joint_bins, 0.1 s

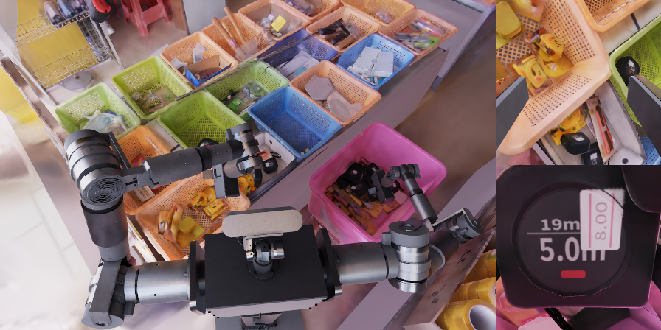R joints 132 -36 -133 -62 57 75 -93, 445 -664 -224, 12 -12 -98, 99 8 11, 70. L joints -74 103 30 -91 39 -84 12, 321 125 337, 38 40 -84, 90 4 43, 57. Camera -150 36 1176, 51 -3 -86, -9 -100 -2

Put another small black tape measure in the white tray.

128 128 128 128 128 128 128 94 128 128 128 128 128 128 128 180
